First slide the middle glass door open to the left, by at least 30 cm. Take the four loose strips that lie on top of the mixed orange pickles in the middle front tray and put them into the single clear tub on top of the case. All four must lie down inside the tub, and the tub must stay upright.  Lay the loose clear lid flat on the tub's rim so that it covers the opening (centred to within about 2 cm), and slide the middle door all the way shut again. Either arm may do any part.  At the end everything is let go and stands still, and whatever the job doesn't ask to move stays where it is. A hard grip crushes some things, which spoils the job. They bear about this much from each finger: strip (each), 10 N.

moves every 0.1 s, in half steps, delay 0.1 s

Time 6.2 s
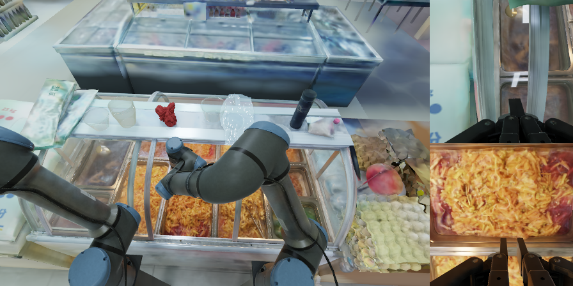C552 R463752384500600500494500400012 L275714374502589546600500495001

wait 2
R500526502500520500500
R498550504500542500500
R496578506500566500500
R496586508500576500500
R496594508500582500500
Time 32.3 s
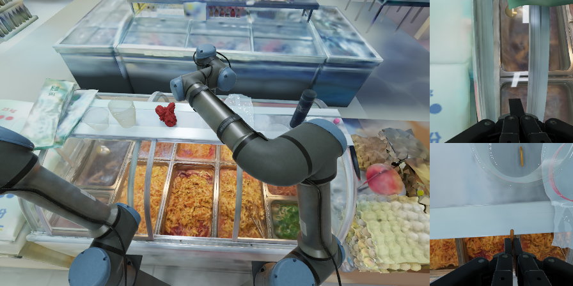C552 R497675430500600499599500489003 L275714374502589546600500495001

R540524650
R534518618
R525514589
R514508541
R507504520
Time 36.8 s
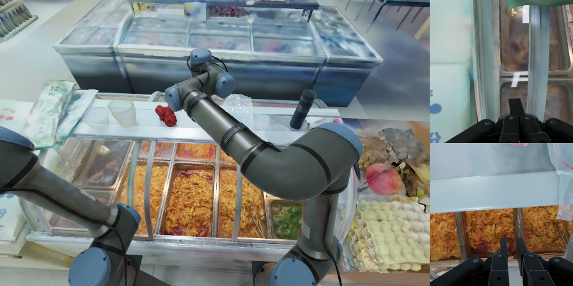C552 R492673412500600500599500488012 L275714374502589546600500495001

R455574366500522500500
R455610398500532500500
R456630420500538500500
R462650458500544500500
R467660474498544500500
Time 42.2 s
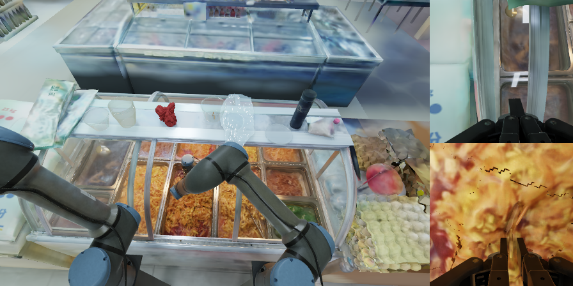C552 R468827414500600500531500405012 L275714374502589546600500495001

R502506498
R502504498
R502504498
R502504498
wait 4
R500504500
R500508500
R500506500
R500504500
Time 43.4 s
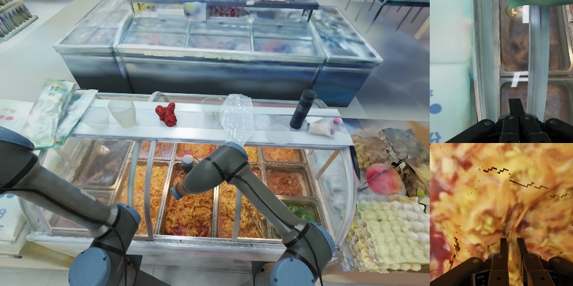C552 R468829414500600500531500405012 L275714374502589546600500495001

hold
hold
R502502498500500500491
R502502498500500500491
R502502500500500500491
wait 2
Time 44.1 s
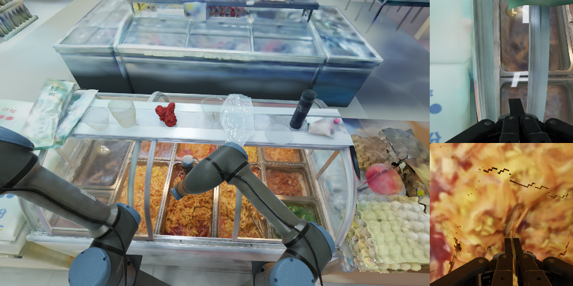C552 R468829414500600500531500405003 L275714374502589546600500495001

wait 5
R500476498
R500450498
R497420472
R493410448
R492410420
R492414414
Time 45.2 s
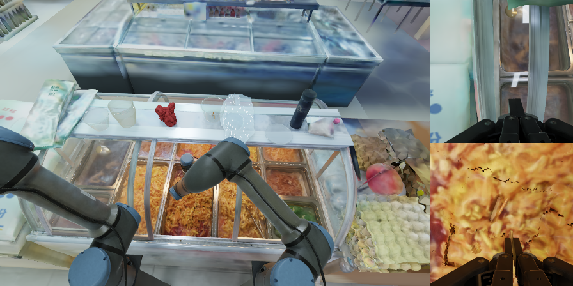C552 R469818409500600499531499405003 L275714374502589546600500495001

R490430426
R493446442
R495470472
R495484490
R496494504
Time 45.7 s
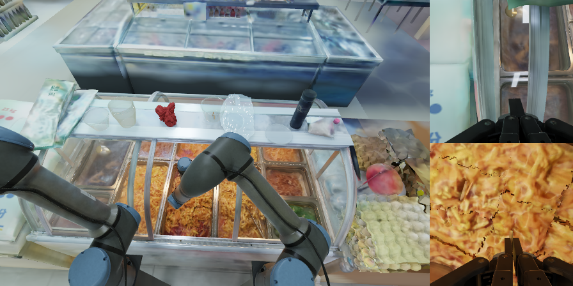C552 R468805393500600499531499405003 L275714374502589546600500495001

R496494504
R498496502
R498496502
R498496502
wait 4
R499476482
R498450464
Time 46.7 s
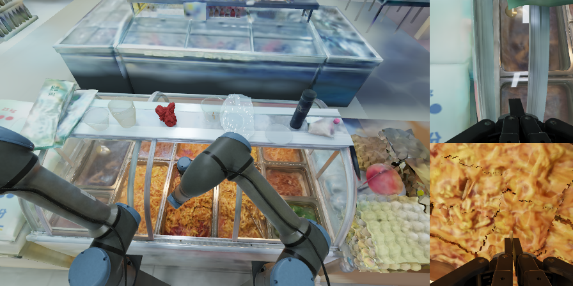C552 R467804393500600500531500405003 L275714374502589546600500495001

R504402462
R511372473
R519348489
R522348497
R524348503
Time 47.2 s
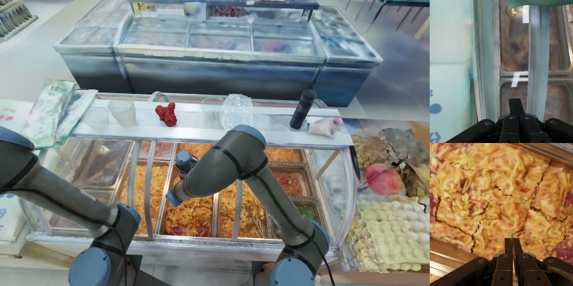C552 R469779387500600500531500405003 L275714374502589546600500495001

R524348503
R524346503
R524346503
R524348505
R522346505
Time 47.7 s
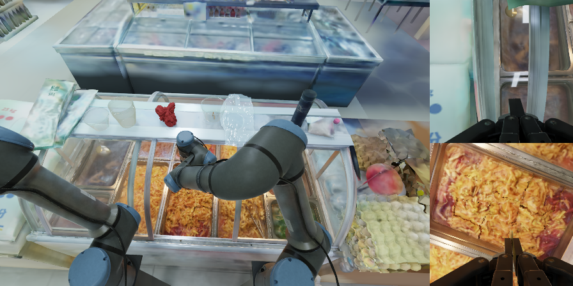C552 R475743388500600500531500405003 L275714374502589546600500495001

R522346507
R522346505
R524348509
R524346509
R529350525
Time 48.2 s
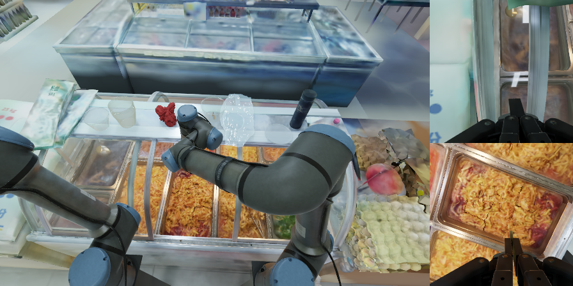C552 R480708389500600500531500405003 L275714374502589546600500495001

R532354538
R540374570
R543388590
R546426620
R545452632
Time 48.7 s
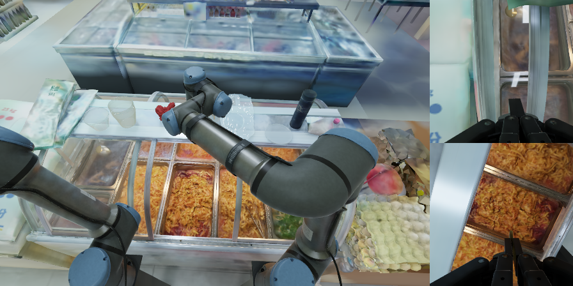C552 R488678403500600500531500405003 L275714374502589546600500495001

R544490646
R542506646
R542522648
R542524646
R539526644
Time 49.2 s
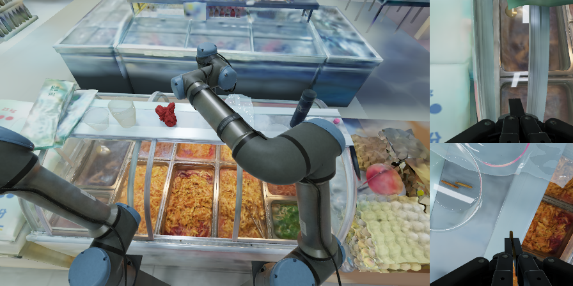C552 R498675436500600500531500405003 L275714374502589546600500495001

R537528640
R530524611
R522520583
R512512537
R505508516
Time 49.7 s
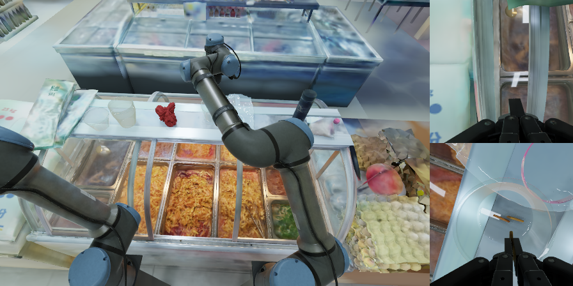C552 R505679462500600500531500405003 L275714374502589546600500495001

R502506498
hold
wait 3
R510526505
R519550511
R523578513
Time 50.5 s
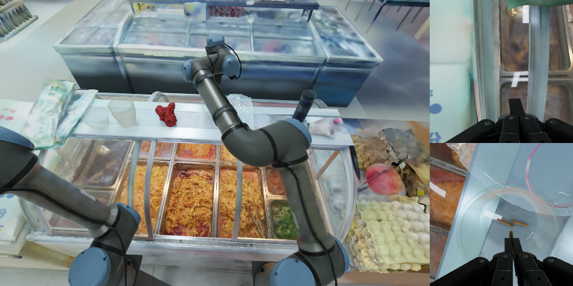C552 R506683463500600500531500405003 L275714374502589546600500495001

R521584511
R512582505
R506570502
R500540498
R500518498
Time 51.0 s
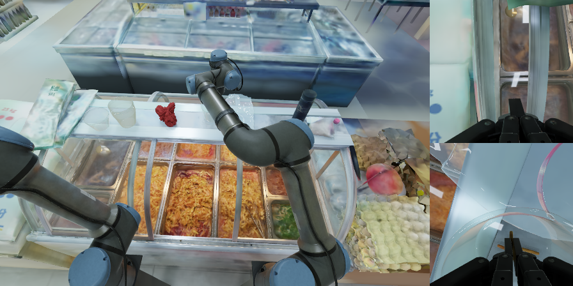C552 R510699465500600500531500405003 L275714374502589546600500495001

R498502500500500500514
R498500500500500500509
R498500500500500500509
hold
hold
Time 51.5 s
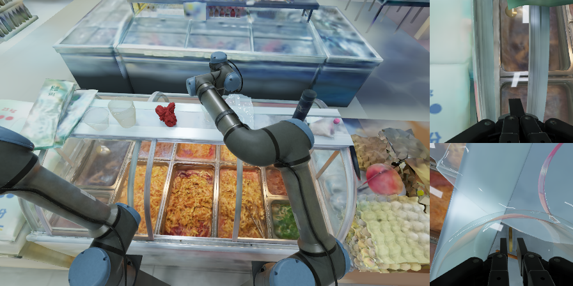C552 R510700465500600500531500405012 L275714374502589546600500495001

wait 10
R500470500
R500438500
R498388492
R495362484
R479378433
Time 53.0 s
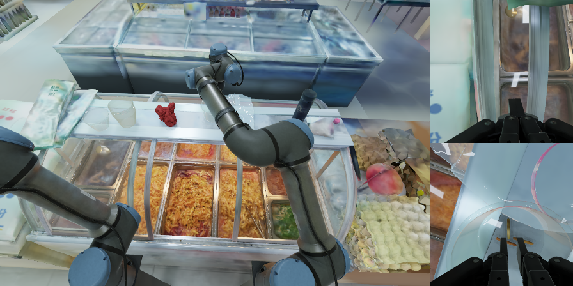C552 R509688464500600499531499405012 L275714374502589546600500495001

R466412392
R454458350
R454470350
R452486342
R452486346
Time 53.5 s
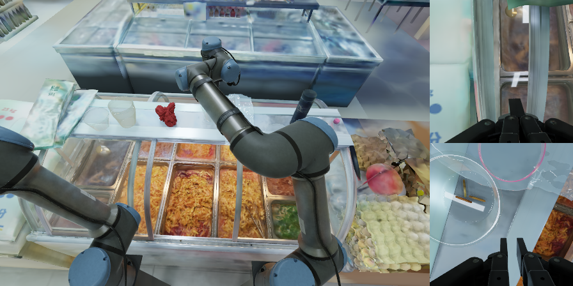C552 R501673437500600499531499405012 L275714374502589546600500495001

R450502346
R450516348500504500500
R451550360500508500500
R451574372500510500500
R457610400502512500500
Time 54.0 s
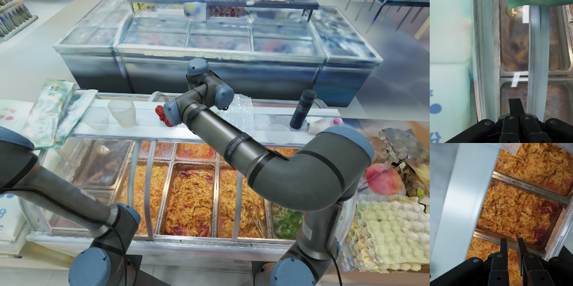C552 R489678403500600499528499404012 L275714374502589546600500495001

R462628422502514500500
R472648455502518500500
R475654473500518502500
R479662487500518500500
R482662491500516500500
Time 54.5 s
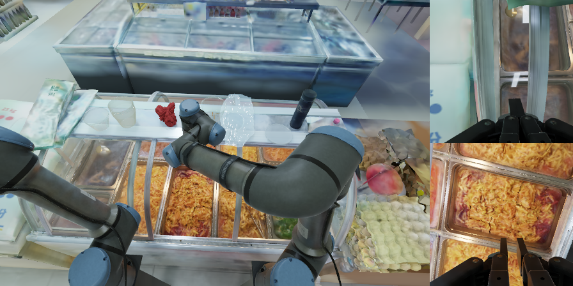C552 R482706390500600500517500401012 L275714374502589546600500495001

R484664495500516500500
R484664495500518500500
R482664495500518500500
R482662495500518500500
R484662495500516500500
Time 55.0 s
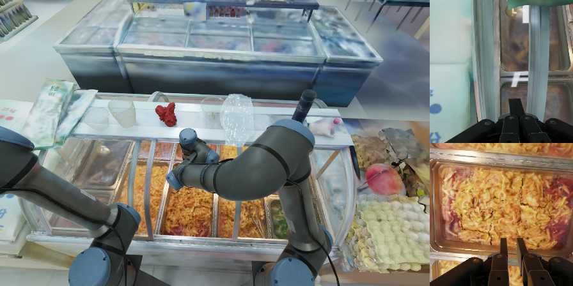C552 R477747388500600500502500400012 L275714374502589546600500495001

R484662493500518500500
R484662493500518500500
R482662497500518500500
R484660505500516500500
R485656511500516500500
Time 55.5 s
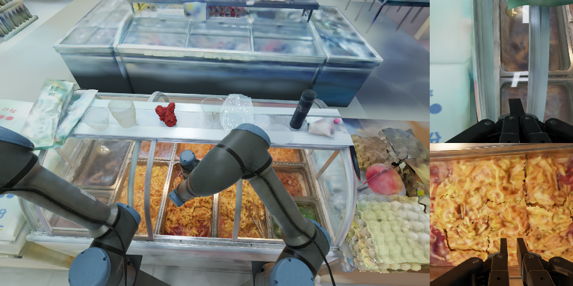C552 R473784387500600500488500401012 L275714374502589546600500495001

R488642539500514500500
R491630563500512500500
R501598598500506500500
R508574612
R510548608
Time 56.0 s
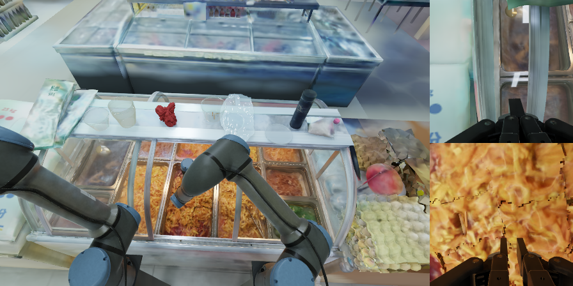C552 R471814400500600500479500402012 L275714374502589546600500495001

R507538590
R505520550
R503508522
hold
hold
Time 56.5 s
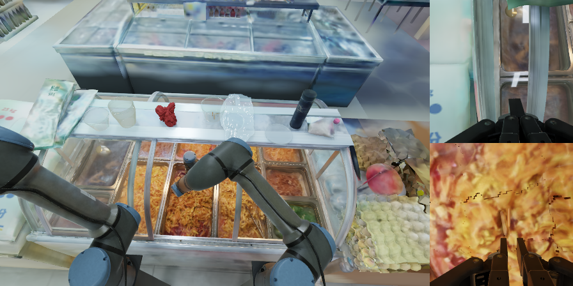C552 R471820414500600500479500402012 L275714374502589546600500495001

hold
R516520495
R532540492
R532550492
R522546497
R508538500
R504534502
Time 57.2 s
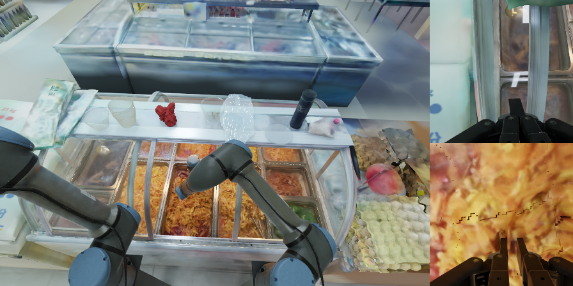C552 R476828413500600500479500402012 L275714374502589546600500495001

R498520500
R500510500
R500504498
R502502498
hold
R502502498500500500491
R500502500500500500491
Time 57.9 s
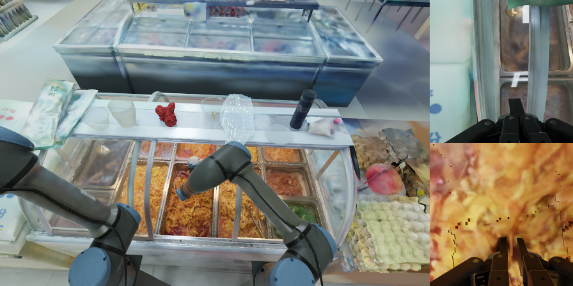C552 R476831413500600500479500402012 L275714374502589546600500495001

R500502500500500500491
hold
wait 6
R500476498
R500450498
R499420472
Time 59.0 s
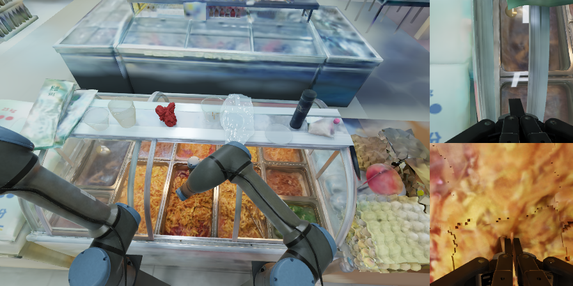C552 R476831413500600500479500402003 L275714374502589546600500495001

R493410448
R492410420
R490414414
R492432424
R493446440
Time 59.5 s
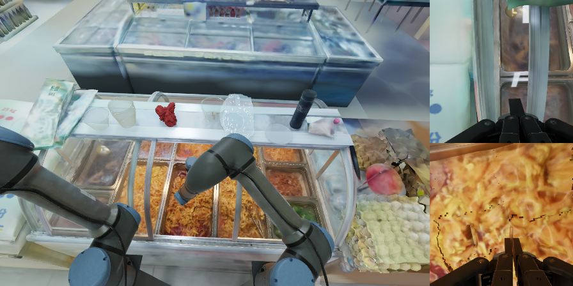C552 R476813400500600500479500402003 L275714374502589546600500495001

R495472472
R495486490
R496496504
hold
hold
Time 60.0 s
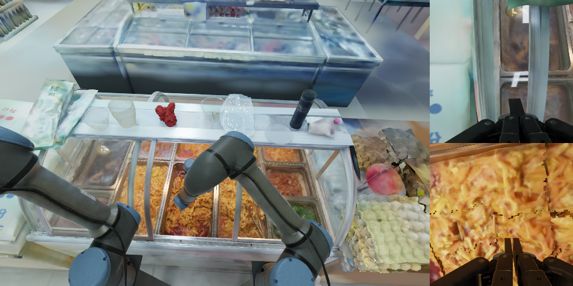C552 R475807393500600500479500402003 L275714374502589546600500495001

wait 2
R493512514500502500514
R487528525500502500509
R486544533500500500509
R488546531
R493530520
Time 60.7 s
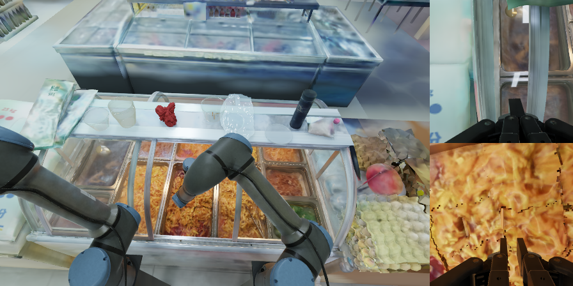C552 R473810397499600500479500402012 L275714374502589546600500495001

R500514506
R504504498
R504504498
R502504498
R504504498
R504504498
hold
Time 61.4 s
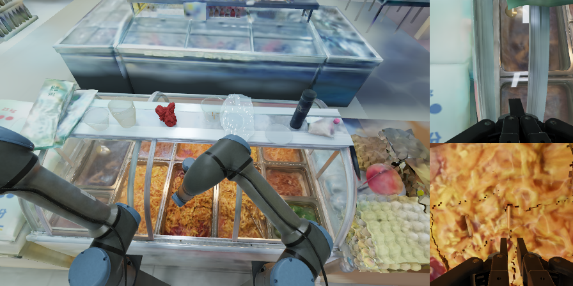C552 R472814399500600500479500402012 L275714374502589546600500495001

hold
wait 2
R514520497
R530538494
R532550492
R524546495
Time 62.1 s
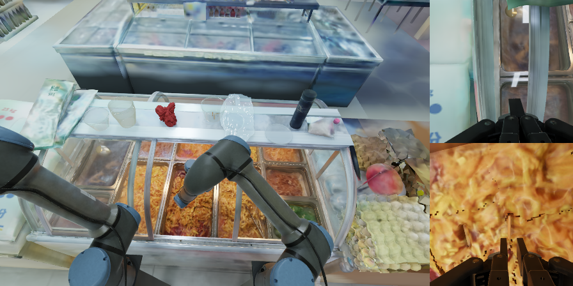C552 R475818399500600500479500402012 L275714374502589546600500495001

R510540497
R504534502
R498520502
R498508502
hold
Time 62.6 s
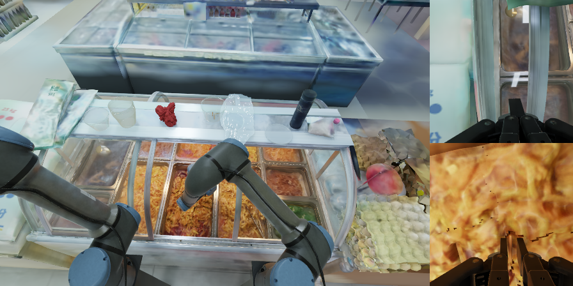C552 R478826398500600500479500402012 L275714374502589546600500495001

hold
R498504500
R498508500
R500508500
R500504498
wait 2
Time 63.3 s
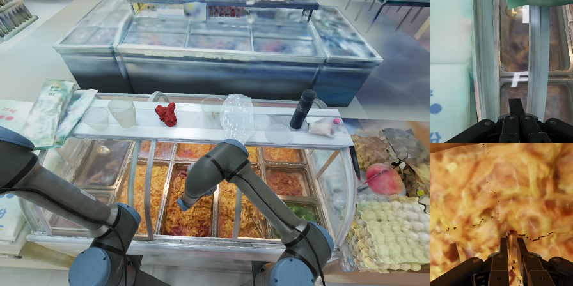C552 R477827398500600500479500402012 L275714374502589546600500495001

R502502498500500498490
R502502498500500498490
R502502498498500498491
hold
hold
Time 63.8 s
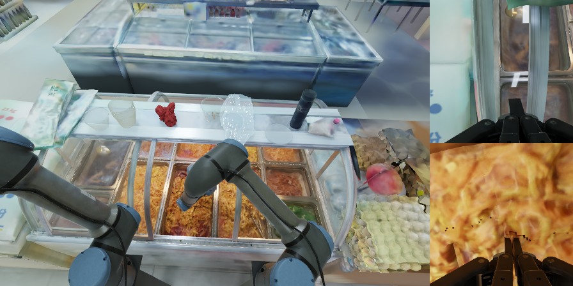C552 R477827398500600500479500402003 L275714374502589546600500495001

hold
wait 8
R500470498
R500442498
R497400478
R494384460
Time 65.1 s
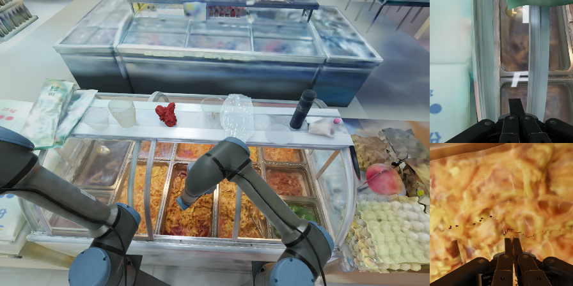C552 R478821397501600499479499402003 L275714374502589546600500495001

R493390450
R494412458
R495452476
R495478490
R496496502
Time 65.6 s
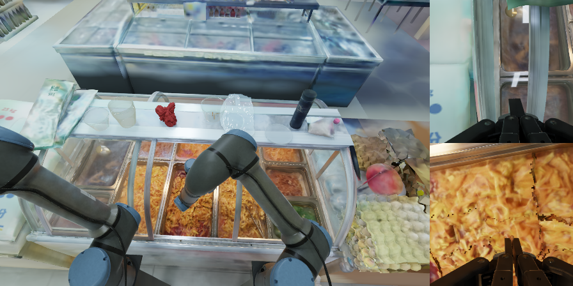C552 R477802389501600499479499402003 L275714374502589546600500495001

R496496502
R498496502
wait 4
R499468490
R499438482
R503386484
